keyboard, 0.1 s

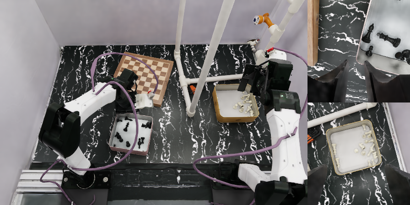R 381 693 480, 21 59 78, 97 -3 -23, 92. L -137 877 480, 18 97 17, 4 16 -99, 24. Camera 969, -1 86 51, 100 1 0

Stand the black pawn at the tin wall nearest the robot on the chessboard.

L> d1 s3 e1
